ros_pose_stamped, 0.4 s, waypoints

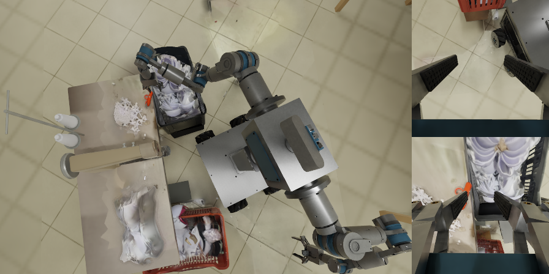R 375 -632 85, 2 -4 -100, -95 30 -3, 57. L 1 613 -104, 34 -16 -93, -43 -90 -1, 92. Base. Camera 306 -40 1394, -7 -14 -99, -90 43 0
right_pose: {position: {x: 0.3754, y: -0.6316, z: 0.0852}, orientation: {x: 0.592, y: -0.805, z: 0.023, w: 0.004}}
right_gripper: {position: 0.0571}
left_pose: {position: {x: 0.0010, y: 0.6130, z: -0.1041}, orientation: {x: 0.957, y: -0.217, z: 0.188, w: 0.039}}
left_gripper: {position: 0.0915}
base: {forward: 0.0000, left: 0.0000, turn_left: 0.000}

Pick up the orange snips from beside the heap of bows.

right_pose: {position: {x: 0.4108, y: -0.6607, z: 0.0750}, orientation: {x: 0.471, y: -0.882, z: 0.004, w: 0.000}}
right_gripper: {position: 0.0577}
left_pose: {position: {x: 0.0009, y: 0.6130, z: -0.1041}, orientation: {x: 0.957, y: -0.216, z: 0.188, w: 0.039}}
left_gripper: {position: 0.0934}
base: {forward: -0.0001, left: 0.0002, turn_left: 0.001}
